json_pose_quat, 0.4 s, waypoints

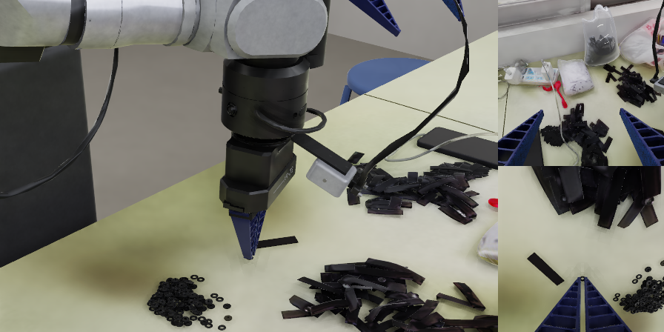R 300 55 18, 0 1 -100, 34 -94 -1, 7. L 346 323 238, 80 -21 -56, -26 -97 -1, 103. Camera 829 -537 525, -60 66 -45, 74 67 0
{"right": {"position": [0.300, 0.055, 0.018], "rotation": [0.003, -0.985, -0.175, 0.000], "gripper": 0.007}, "left": {"position": [0.346, 0.323, 0.238], "rotation": [0.056, 0.876, -0.116, 0.465], "gripper": 0.103}}

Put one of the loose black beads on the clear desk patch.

{"right": {"position": [0.302, 0.052, 0.013], "rotation": [-0.001, -0.985, -0.173, -0.002], "gripper": 0.004}}
